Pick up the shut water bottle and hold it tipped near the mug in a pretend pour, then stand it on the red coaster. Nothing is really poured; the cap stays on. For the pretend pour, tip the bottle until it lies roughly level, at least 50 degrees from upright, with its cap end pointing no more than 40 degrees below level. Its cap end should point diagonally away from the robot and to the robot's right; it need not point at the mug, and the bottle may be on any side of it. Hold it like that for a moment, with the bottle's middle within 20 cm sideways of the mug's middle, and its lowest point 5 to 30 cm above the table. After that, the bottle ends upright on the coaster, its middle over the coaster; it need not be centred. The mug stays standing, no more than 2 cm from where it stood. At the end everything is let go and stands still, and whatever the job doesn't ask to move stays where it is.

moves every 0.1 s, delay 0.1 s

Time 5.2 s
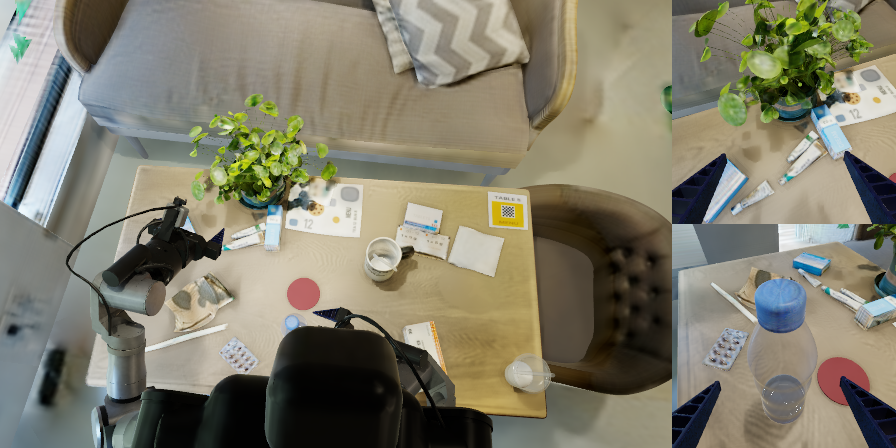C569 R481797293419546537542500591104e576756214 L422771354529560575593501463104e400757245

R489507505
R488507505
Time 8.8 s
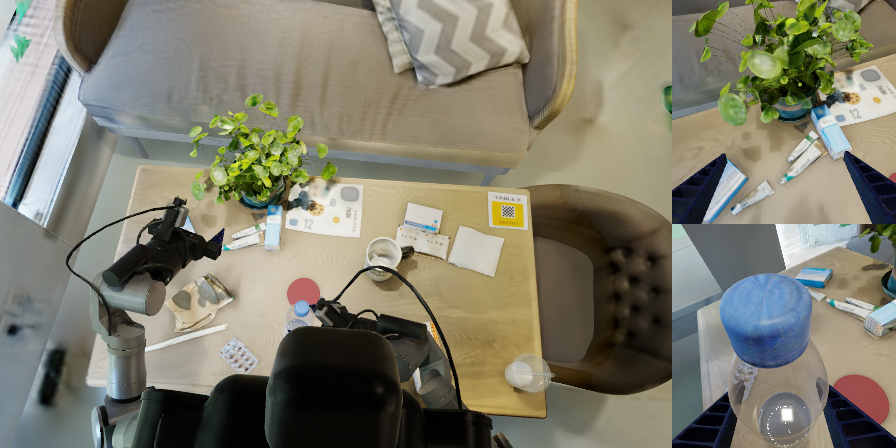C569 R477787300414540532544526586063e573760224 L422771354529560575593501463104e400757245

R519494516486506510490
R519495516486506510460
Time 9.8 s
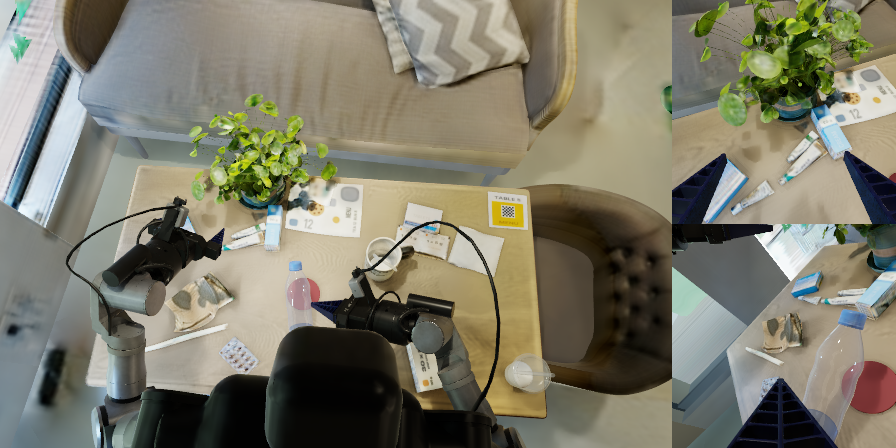C569 R486784308410530531543560568000e576759228 L422771354529560575593501463104e400757245

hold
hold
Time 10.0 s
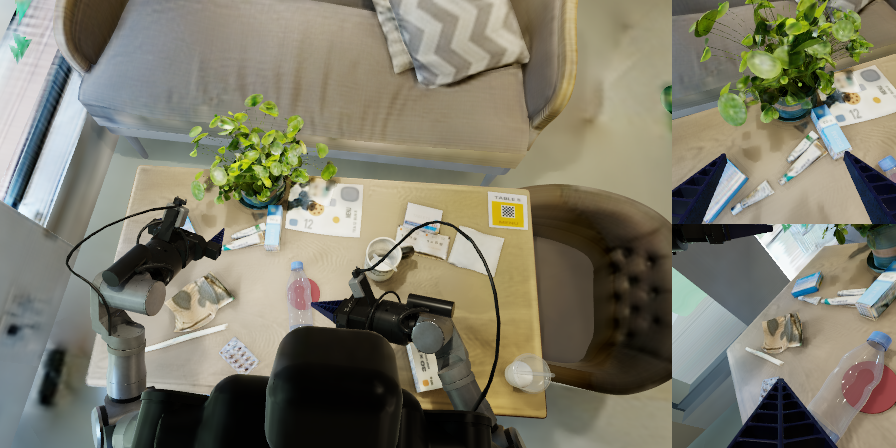C569 R486784308410530531543560568000e576759228 L422771354529560575593501463104e400757245

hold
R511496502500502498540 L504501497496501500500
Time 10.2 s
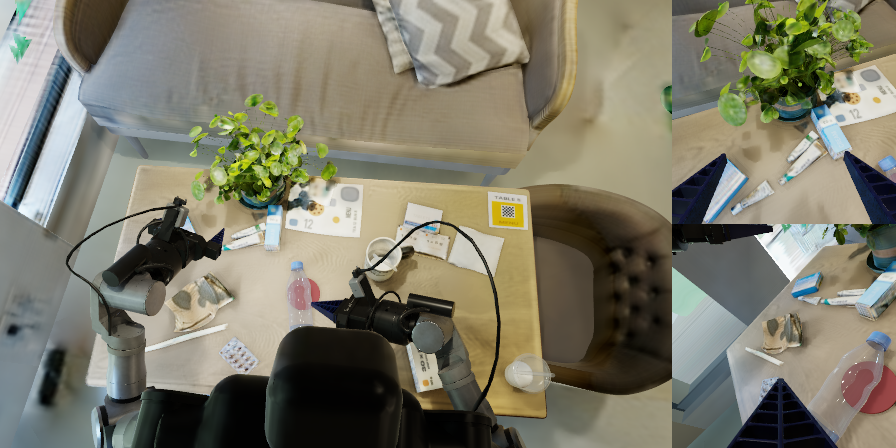C569 R486784308410530531543559568000e576759228 L422771354529560575593501463104e399757245

R522493504501505495540 L507501494492501499500
R530491505502507493540 L511500492490502499500
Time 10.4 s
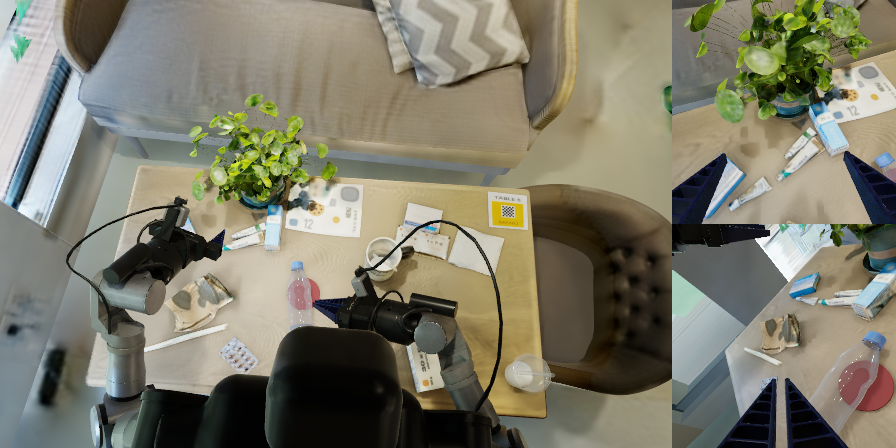C569 R489783309411532532545558567020e577758227 L423772353530563572593499463104e399756247

R533489505502507493540 L512501491488502499500
R529490505502506494540 L511501492490502499500
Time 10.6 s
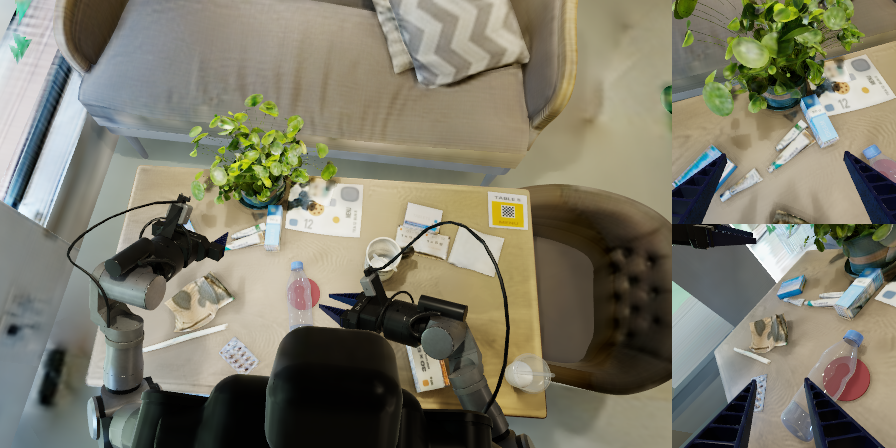C569 R495781310414536537551555566050e580756225 L425772351531568566592495462104e397755250

R529490506502506494540 L512501492490502500500
R532490506501507493530 L513503490488501500500
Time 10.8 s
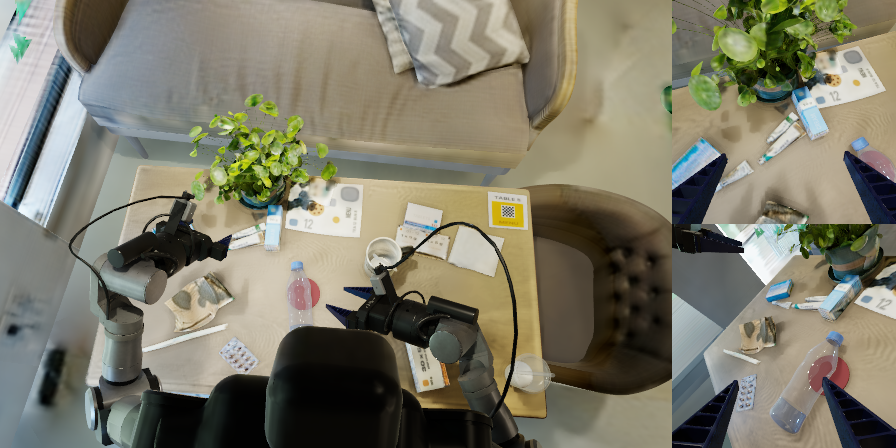C569 R501779311418539541557552564080e583754223 L428772349533572561592491461104e396754255

R535490507501507492516 L515502491488501500500
R521494503501504495505 L510501494492501500500e488486512
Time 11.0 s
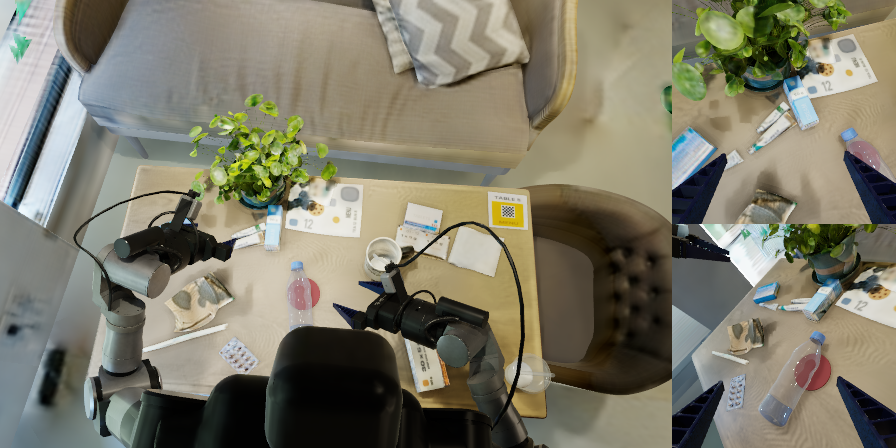C569 R508777313422542546562548561100e586752222 L430773347533577554592487462104e396752259

R522495504502505495500 L511502493492500500500e485483512
R530494506501507494500 L513506489489500501500
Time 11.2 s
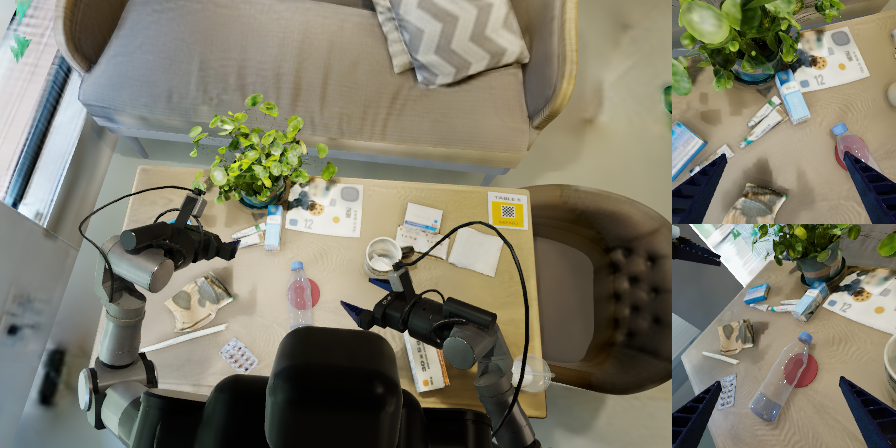C569 R512776314424544548565546561103e587751221 L432773346534579550591485462104e394750261

R536492509502508492500 L518507488488501501500
R522495505501504495500 L511503494493500501500e492485514
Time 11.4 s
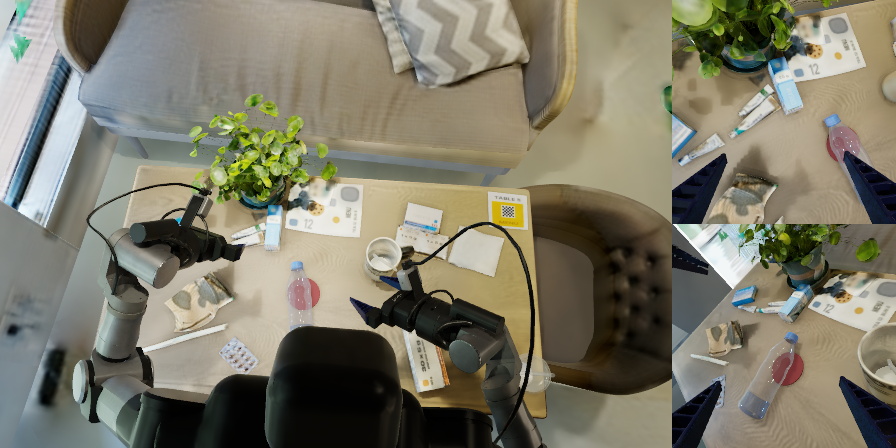C569 R519774316430547553571541557103e590749220 L436774343534584542592481465104e392747265

R521496505501504495500 L513505493492499502500e489482514
R529496509501506494500 L515509489489498503500
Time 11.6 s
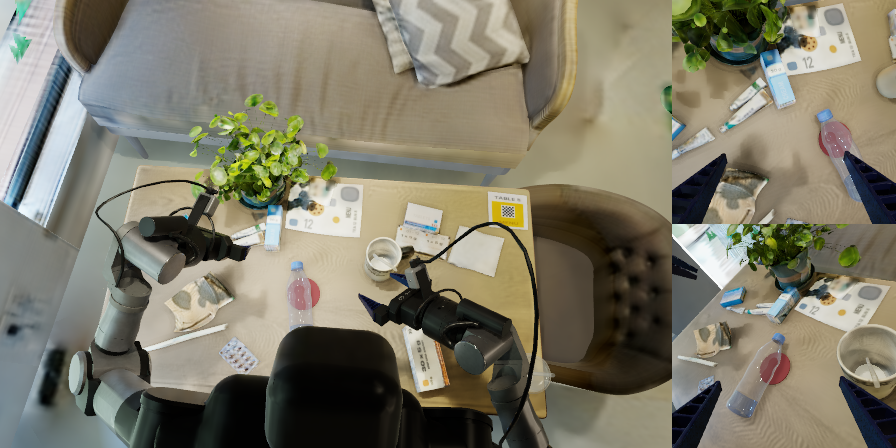C569 R524773317433549556574538555103e591747219 L439775342533587538592479466104e392744268

R536495511502508492500 L521510487488499502500
R523497506501505495500 L513506493492500501500e498487514
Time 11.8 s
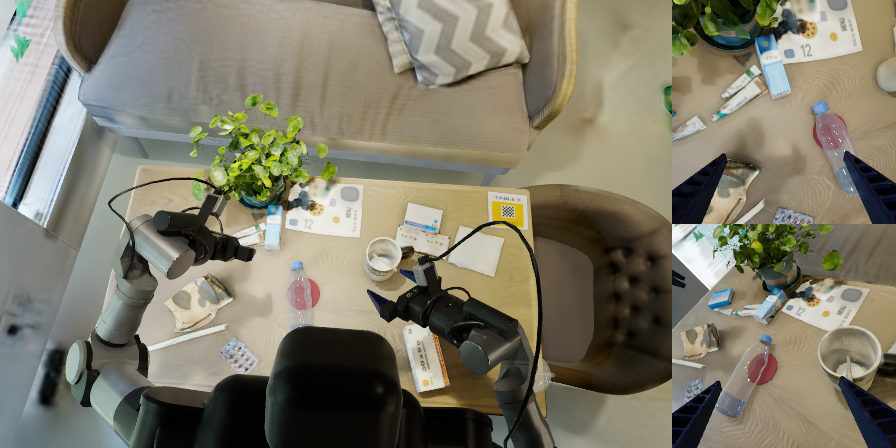C569 R530772319438552559578534552103e593746219 L442777339531590531593478470104e391742272

R521498506501504496500 L514507493492499502500e496484514
R529498510501506494500 L515512490490497504500
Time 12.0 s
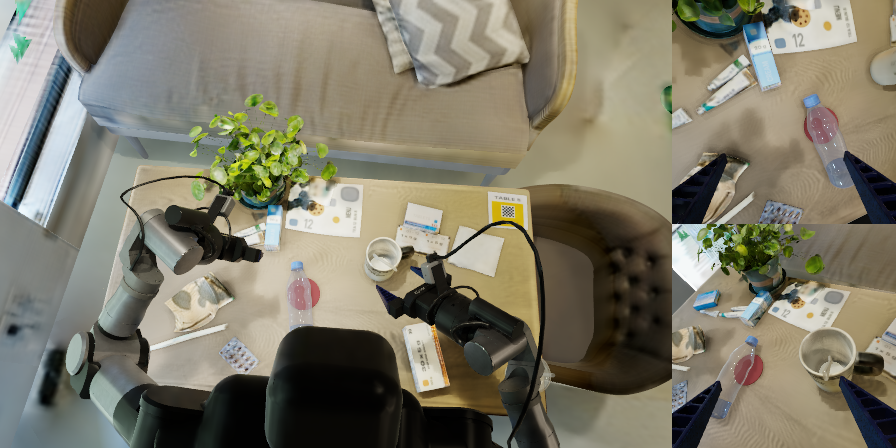C569 R535771321442553562581531550103e594744218 L445778338531592525593476472104e392740275

R536498513501508492500 L522514487488498503500
R522499508501505495500 L514509492493498502500e503490513
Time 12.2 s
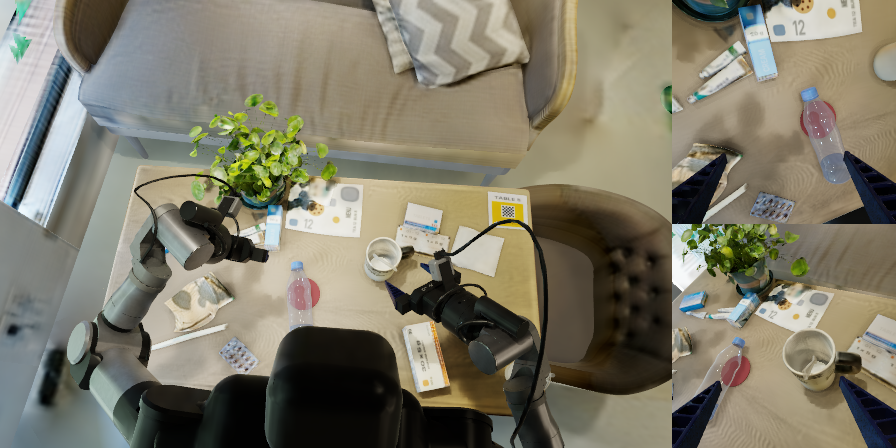C569 R541771323448555565585526546103e595743218 L449781335528594518594476476104e393738279

R522499509501505496500 L513510494494498502500e501486514
R529500512501506494500 L515514491491497504500
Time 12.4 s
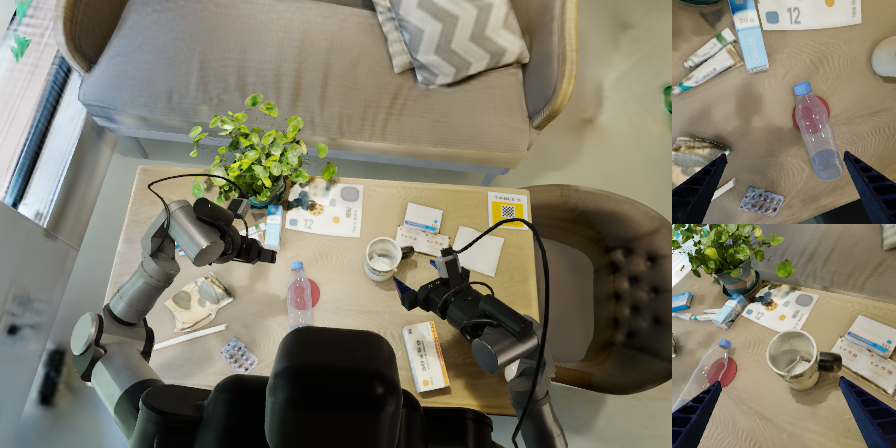C569 R545770325452556567587523543103e596743219 L452783334527595514595476479104e395736282

R535499515502507492500 L521517489489496505500
R521499509501505495500 L513510494493497503500
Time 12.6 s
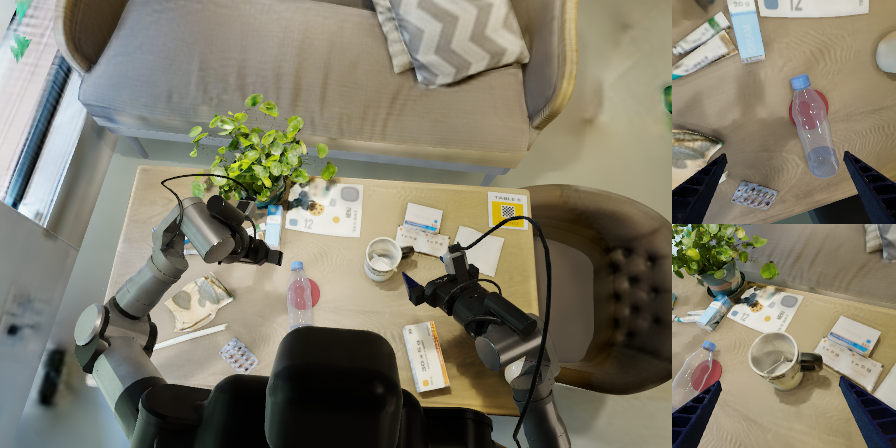C569 R552770328458558570590518540103e596742219 L456786332524597508596477483104e397736285

R522500510501505496500 L512510495493497503500e508488515
R529501514501506494500 L515515493491495505500e512486519
